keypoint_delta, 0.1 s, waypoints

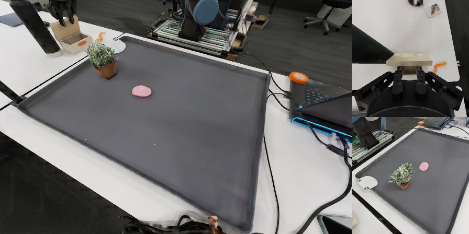R -521 287 781, -30 94 17, 51 0 86, 36. Camera 408, 2 80 59, 100 -3 0

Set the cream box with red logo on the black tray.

R530550540498500496502500504
